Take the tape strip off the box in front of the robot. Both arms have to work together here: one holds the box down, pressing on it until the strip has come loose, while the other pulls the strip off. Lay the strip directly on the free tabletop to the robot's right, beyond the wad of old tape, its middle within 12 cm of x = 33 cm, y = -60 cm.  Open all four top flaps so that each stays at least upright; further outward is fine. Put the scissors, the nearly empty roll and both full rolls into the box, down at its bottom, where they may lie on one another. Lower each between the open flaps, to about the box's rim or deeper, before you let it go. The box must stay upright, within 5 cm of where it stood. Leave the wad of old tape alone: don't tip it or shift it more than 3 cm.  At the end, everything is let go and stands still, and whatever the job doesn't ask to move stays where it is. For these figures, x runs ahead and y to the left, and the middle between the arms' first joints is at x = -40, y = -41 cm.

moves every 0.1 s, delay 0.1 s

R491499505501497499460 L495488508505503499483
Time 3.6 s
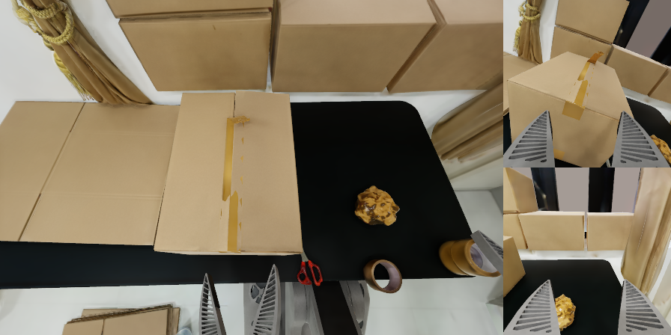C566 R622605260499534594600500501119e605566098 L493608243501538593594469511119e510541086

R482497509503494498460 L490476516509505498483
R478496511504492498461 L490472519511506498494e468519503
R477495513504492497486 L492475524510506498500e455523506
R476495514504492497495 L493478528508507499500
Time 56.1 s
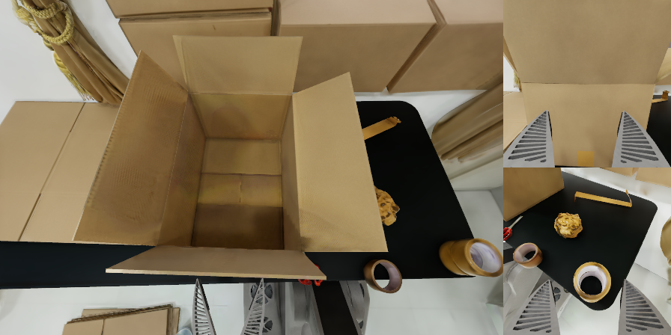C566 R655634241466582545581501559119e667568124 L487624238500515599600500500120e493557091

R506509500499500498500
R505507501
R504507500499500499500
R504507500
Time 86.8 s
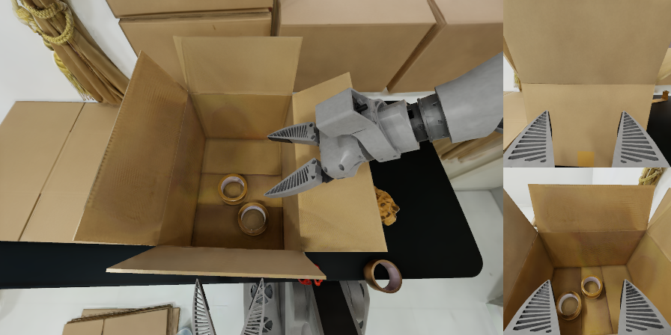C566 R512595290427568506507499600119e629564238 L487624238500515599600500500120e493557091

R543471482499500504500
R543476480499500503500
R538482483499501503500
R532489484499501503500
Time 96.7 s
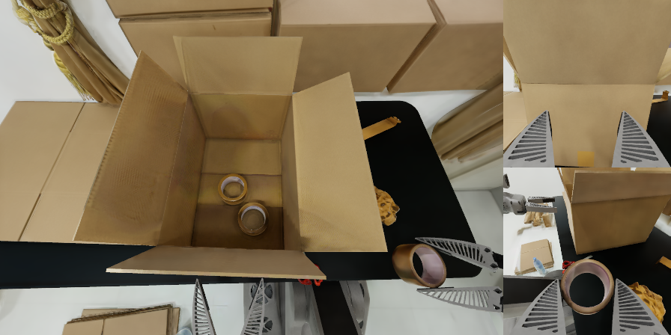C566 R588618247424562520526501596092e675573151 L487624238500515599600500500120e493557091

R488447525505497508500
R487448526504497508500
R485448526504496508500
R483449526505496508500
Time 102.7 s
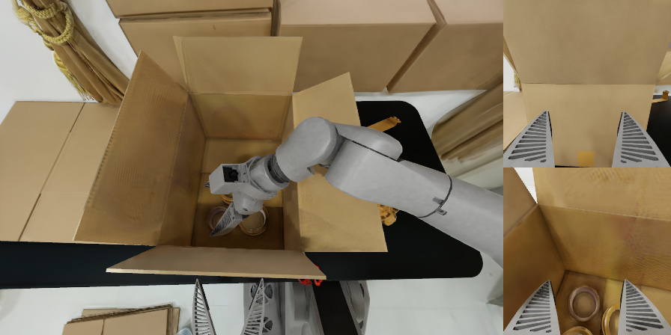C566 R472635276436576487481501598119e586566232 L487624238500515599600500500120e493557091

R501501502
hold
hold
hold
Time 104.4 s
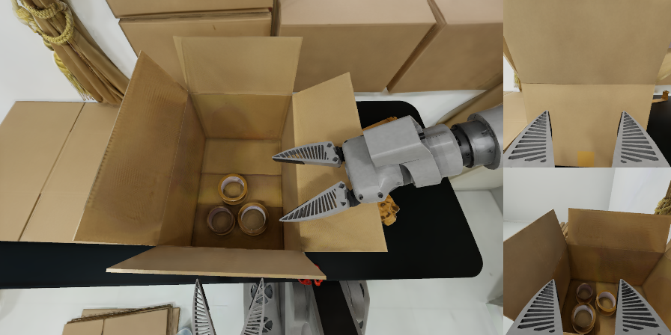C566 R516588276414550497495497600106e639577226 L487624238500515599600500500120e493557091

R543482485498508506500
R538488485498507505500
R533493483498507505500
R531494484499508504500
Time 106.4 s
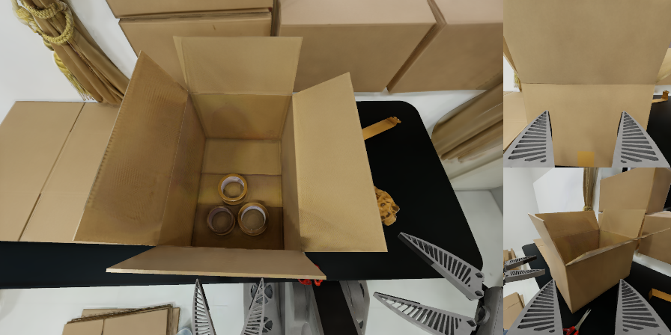C566 R559604245427538557562503578106e650581121 L487624238500515599600500500120e493557091

R495535486495507496500
R495534489495508496500
R495535491495508495500
R495537491495507494500
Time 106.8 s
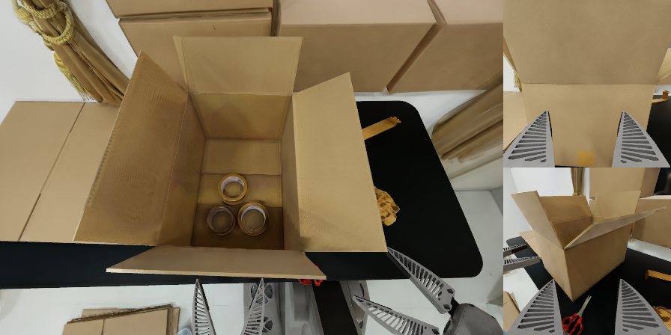C566 R556618240436546562571504571106e649577114 L487624238500515599600500500120e493557091

R495536493495507494500
R496535494495507495500
R496534496495507495500
R495535496495507495500
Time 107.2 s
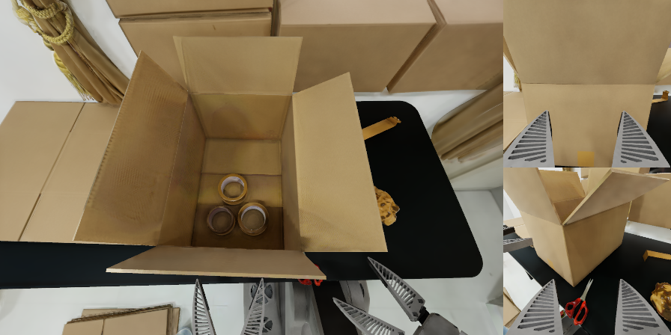C566 R552632236445554564577504563106e644579114 L487624238500515599600500500120e493557091

R494534498495507495500
R494534498494507494500
R494534498494507494500
R493534498495507495500
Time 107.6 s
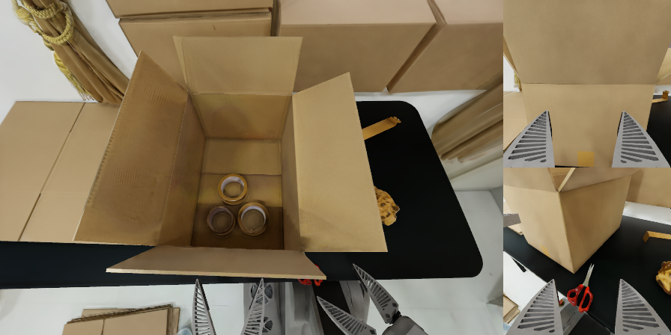C566 R548646234456563564583502555106e634584114 L487624238500515599600500500120e493557091

R493531498495506496500
R495526498495505496500
R496521499496504497500
R498513500497502498500
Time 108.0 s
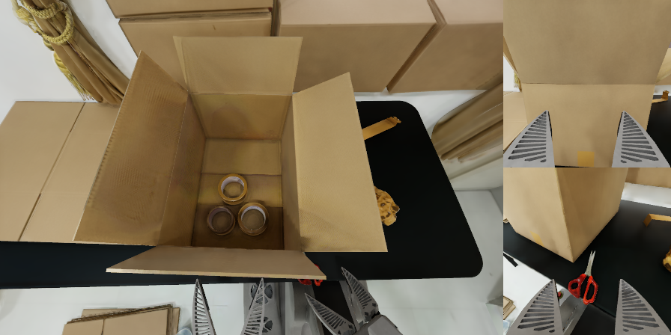C566 R545656233463569562587501549106e625588115 L487624238500515599600500500120e493557091

R499511499498502498500
R499512499498502498500
R498512498497502499500
R499509499498502499500
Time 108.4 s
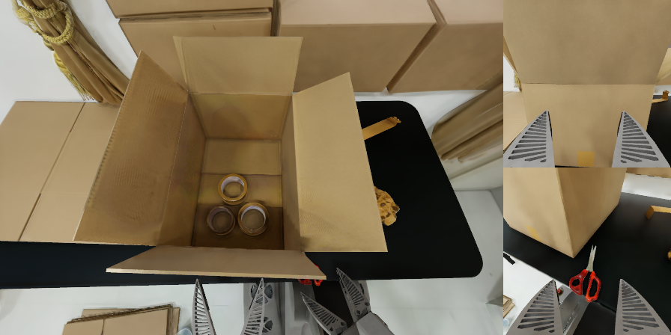C566 R544660233466571561588501547106e621589116 L487624238500515599600500500120e493557091

R499508498
R499508498498501499500
R499506500
R499506499499501498500
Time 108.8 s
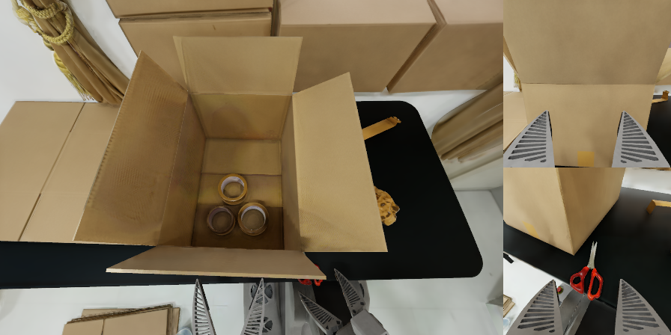C566 R543662232467573561589502546106e618589116 L487624238500515599600500500120e493557091

R500507498499501498500
R501505499
R502503500
R502502499
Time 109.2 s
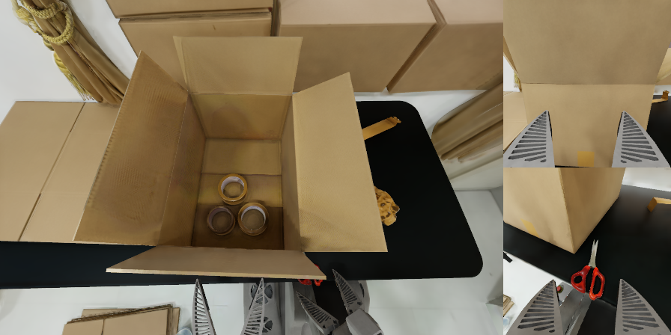C566 R542664232469573560589501545106e617590117 L487624238500515599600500500120e493557091

R502503499
R502502499
R502502499
R502501499
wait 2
R500502502
R500504503
R499504505
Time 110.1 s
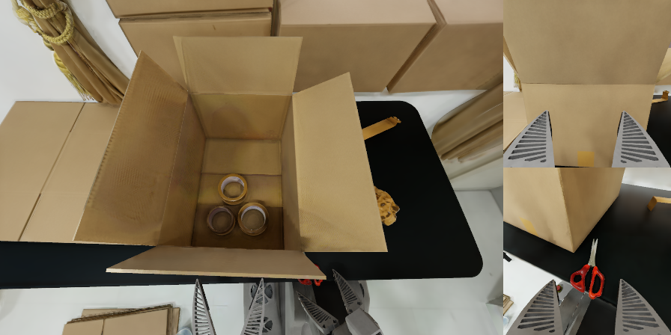C566 R543665232470574560589500545106e616590117 L487624238500515599600500500120e493557091

R499502504
R498502504
R498503504
R497503505
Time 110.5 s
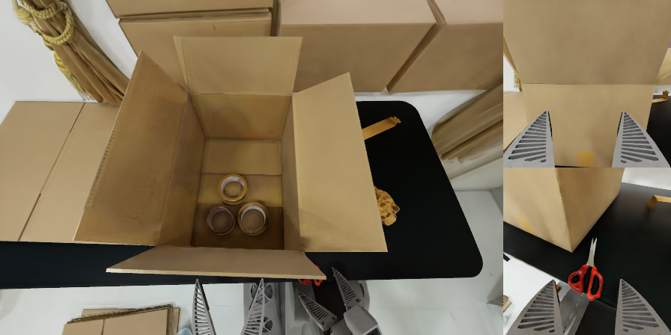C566 R543666234470574560589500545106e616591118 L487624238500515599600500500120e493557091

R497502503
R497502503
R497502505
R497502506
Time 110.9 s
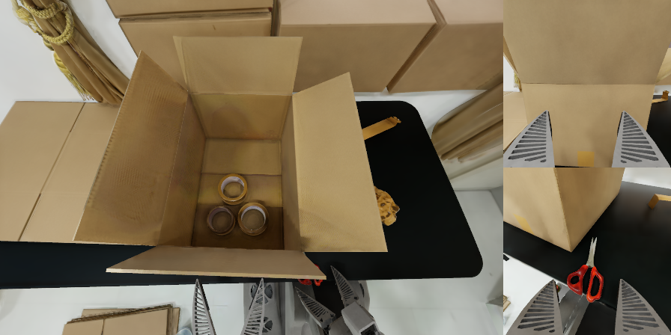C566 R543668235470574560589500545106e615591119 L487624238500515599600500500120e493557091

R497501504
R497501504
R497502505
R497503505
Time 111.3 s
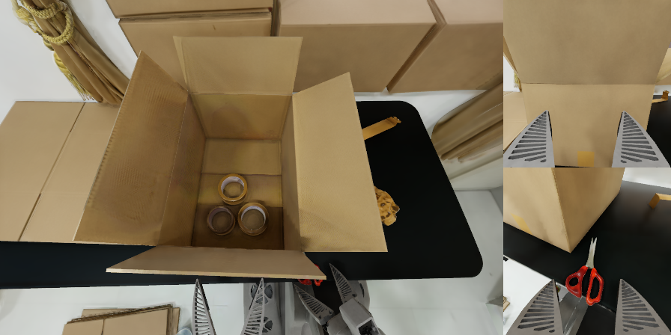C566 R542669236470574560589500545106e614592120 L487624238500515599600500500120e493557091

R497501504
R497501504
R497502505
R496503505
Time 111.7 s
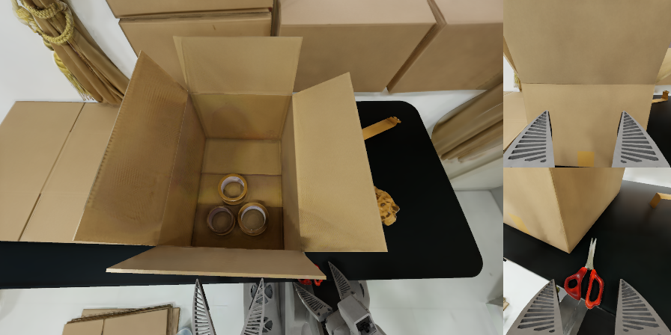C566 R542670237470574560589500545106e614593121 L487624238500515599600500500120e493557091

R497501504
R497501502
R498502502
R498502502
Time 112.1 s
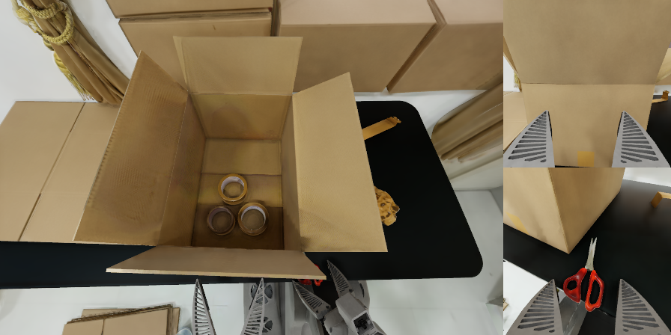C566 R542671238470574560589500545106e613593122 L487624238500515599600500500120e493557091

R498502502
R497502501
R497502501
R498503502
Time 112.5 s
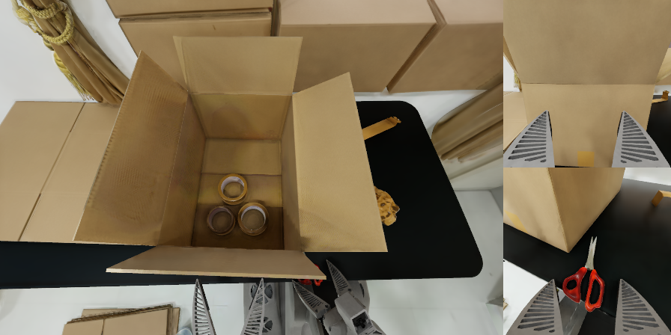C566 R542672238470574560589500545106e613594122 L487624238500515599600500500120e493557091

R498504501
R500500500
R500500500
hold
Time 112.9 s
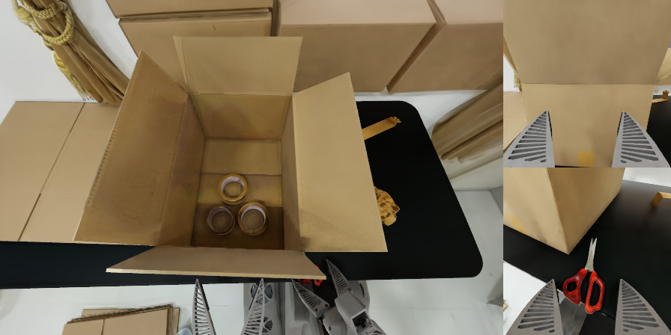C566 R542672239470574560589500545106e613594122 L487624238500515599600500500120e493557091

hold
R499500500500500500494
R499500500500500500494
R499500500500500500488
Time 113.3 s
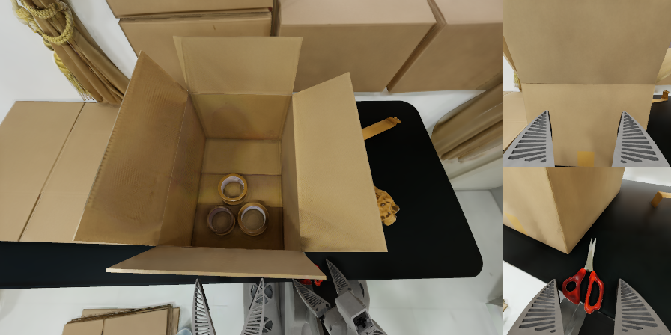C566 R542671239470574560589500545100e613594122 L487624238500515599600500500120e493557091

R499500500500500500491
hold
hold
hold
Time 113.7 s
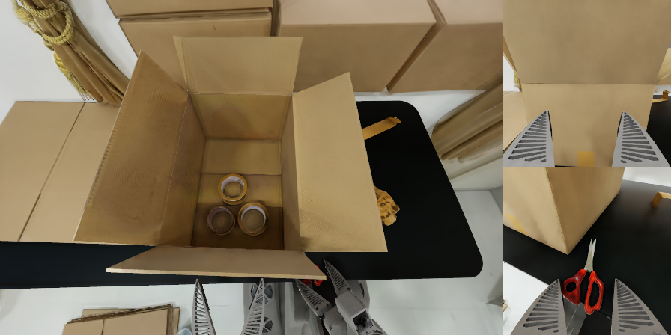C566 R541671239470574560589500545090e613594122 L487624238500515599600500500120e493557091

hold
R500500499500500500494
R500500499500500500494
R500500500500500500488
R501500500500500500488
R502500501500500500488
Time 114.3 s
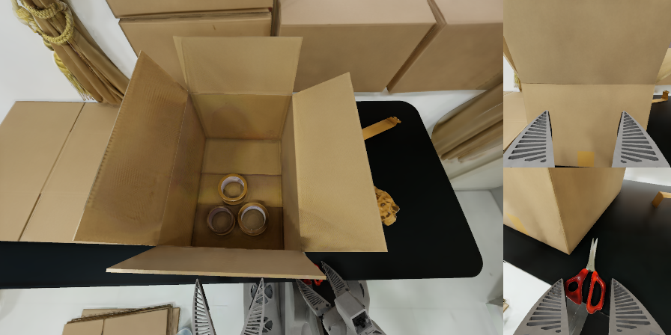C566 R541671238469574560589501545073e613594122 L487624238500515599600500500120e493557091

R503500501501500499488
R503500501501500499488
R502500501500501499494
R502501501500501500494
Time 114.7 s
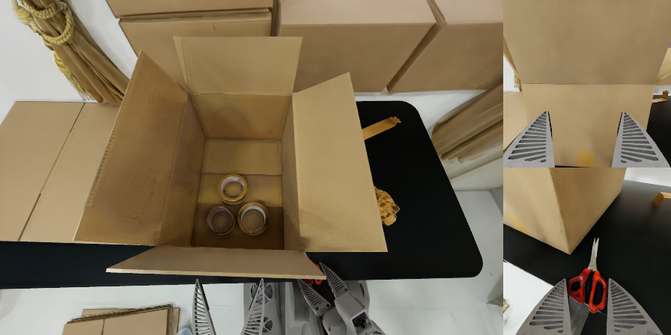C566 R541671238470574560589500545069e614594122 L487624238500515599600500500120e493557091

R502491501500500500494
R501480500500500500504
R502464495
R502453490
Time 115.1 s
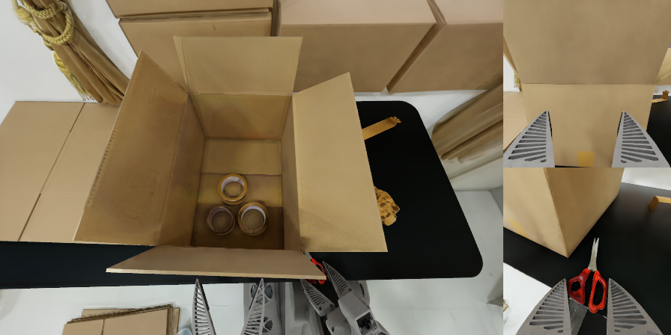C566 R542664238470574560589499545069e613593121 L487624238500515599600500500120e493557091

R501470493
R500490497
R499499498
hold
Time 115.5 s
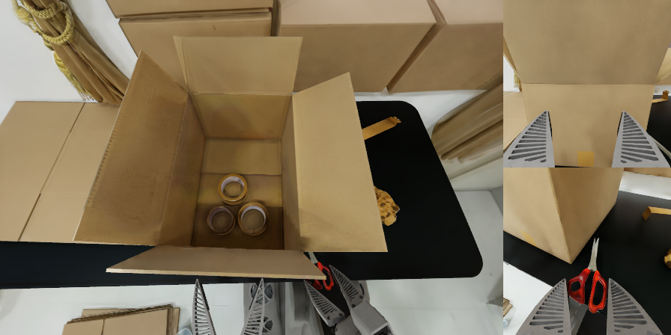C566 R543656236470574560589500545069e613592120 L487624238500515599600500500120e493557091

hold
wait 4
R513484514504501502500
R525469528507502505500
R529462533509502506500
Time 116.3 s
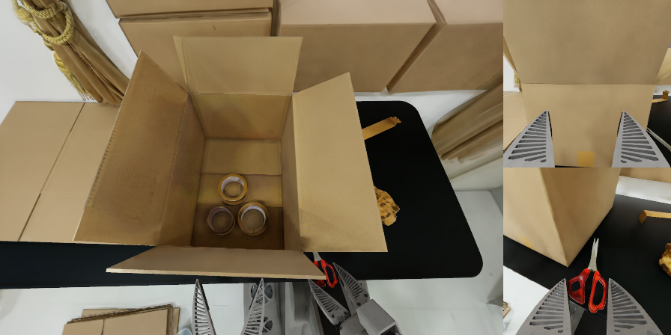C566 R548650242469570564590500543069e616592120 L487624238500515599600500500120e493557091

R526461531509502506500
R525460530509501506500
R525459530509500506500
R523459530509500506500
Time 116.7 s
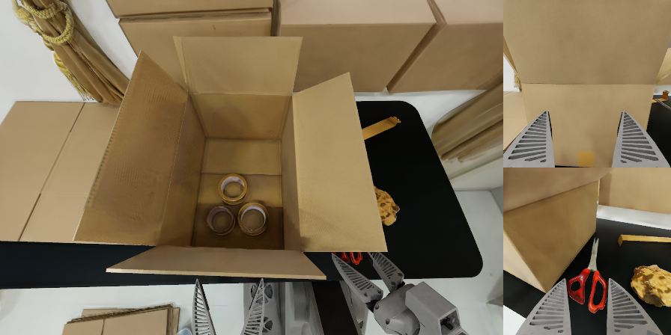C566 R560634256466558573591502541069e622593121 L487624238500515599600500500120e493557091

R522458530509500506500
R521456530510499505500
R519454531510498505500
R516452531510497505500
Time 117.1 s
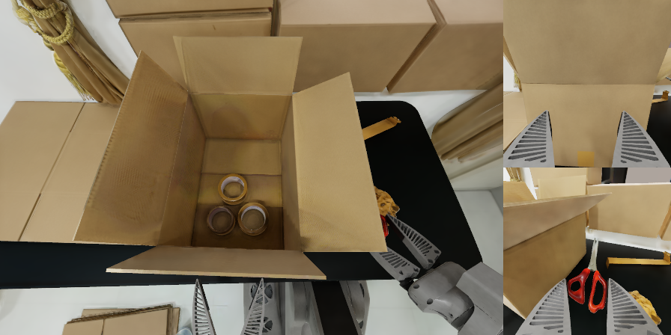C566 R570618268461546580591503542069e625595125 L487624238500515599600500500120e493557091

R515449532510496505500
R511447531511495504500
R508446530511494504500
R499445528510491503500
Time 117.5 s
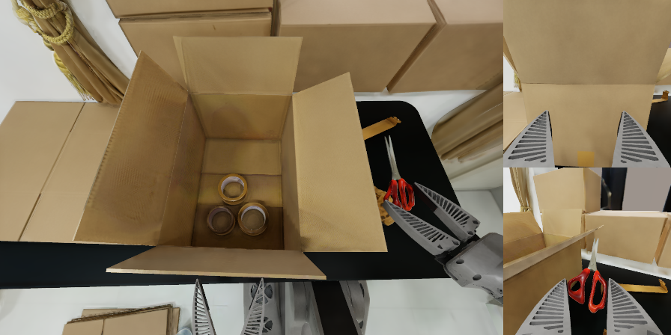C566 R575598280453532582587502549069e627600139 L487624238500515599600500500120e493557091

R493445527510489501500
R482447524509486499500
R473449521508484498500
R469457517506484497500
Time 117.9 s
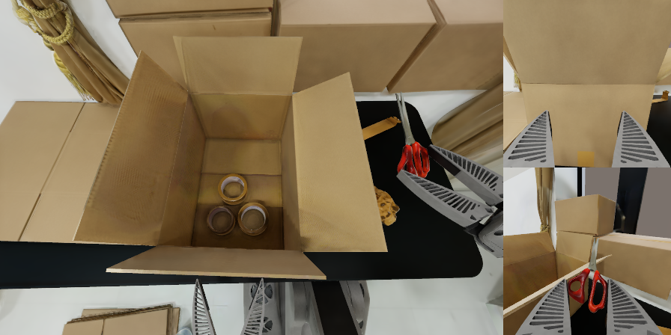C566 R568579288437524574576497565069e632605162 L487624238500515599600500500120e493557091

R467465513505485497500
R465475509503486497500
R468482508502487496500
R468489507501488495500e515482547
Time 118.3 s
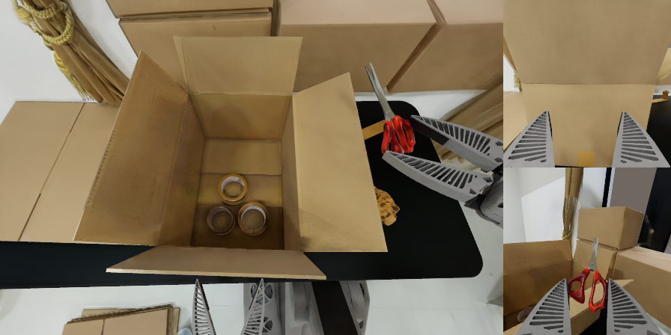C566 R554570292425524561561491579069e637602187 L487624238500515599600500500120e493557091

R468493506500488495500
R470499507499489495500
R469501506499489495500
R470505505498489494500
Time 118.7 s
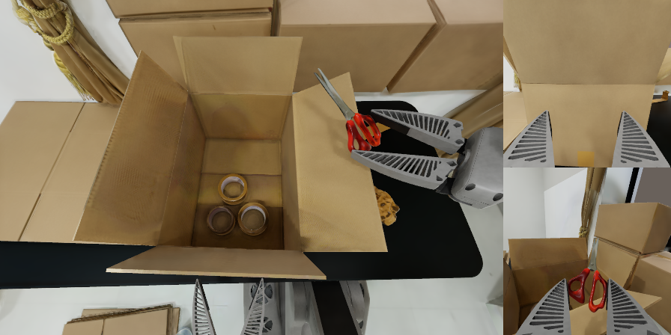C566 R540572292418532547546490588069e640595203 L487624238500515599600500500120e493557091

R472506506498489494500e504476537
R474509506498491494500
R475510506498492493500
R475513505498492493500
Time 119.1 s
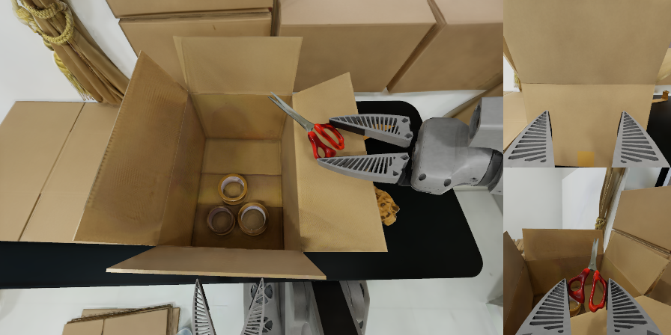C566 R529578293415541534533490594069e639588214 L487624238500515599600500500120e493557091

R476513506498492493500
R477515505497493493500
R478515506498493493500
R478517505498493493500e489478524
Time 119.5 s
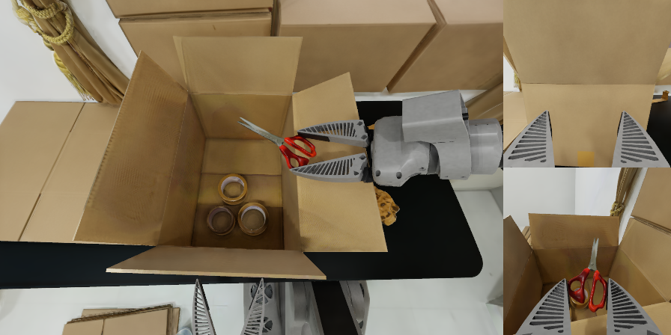C566 R518589293418554521520493598069e634580225 L487624238500515599600500500120e493557091

R479517505498494493500
R479516505498495493500
R479518504498495493500
R479519503498495493500
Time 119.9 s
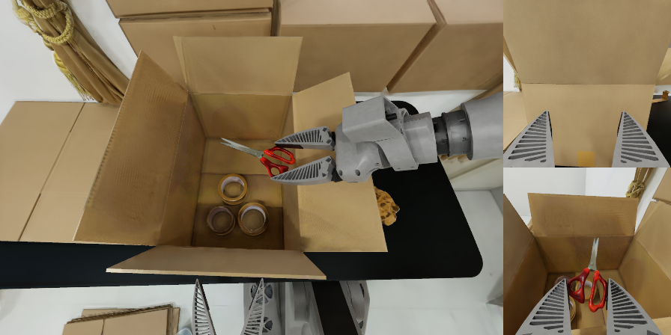C566 R510600293424564512511496599069e627574233 L487624238500515599600500500120e493557091

R480520503498495492500
R480521503498495492500
R480520504499495493500
R481518503499496493500
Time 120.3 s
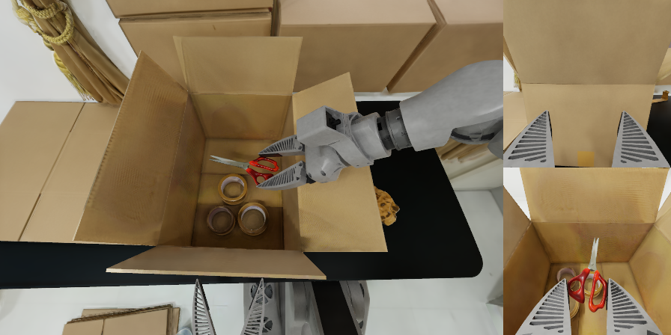C566 R503612293432573504504498600069e618568238 L487624238500515599600500500120e493557091

R484515502499497494500
R487511502499497496500
R492505502
R494503502500499498500
